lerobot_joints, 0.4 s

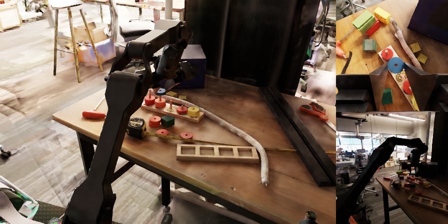R joints 5 134 132 -70 -21 -46, 513 111 75, 27 39 -88, 82 -57 0, 33. Camera -299 -334 519, 77 40 -50, 46 -89 0
{"j1.pos": 5.4, "j2.pos": 133.8, "j3.pos": 132.5, "j4.pos": -70.0, "j5.pos": -21.3, "j6.pos": -46.4, "grip.pos": 38}

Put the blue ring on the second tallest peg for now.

{"j1.pos": 5.3, "j2.pos": 133.0, "j3.pos": 130.5, "j4.pos": -68.7, "j5.pos": -21.3, "j6.pos": -46.3, "grip.pos": 30}
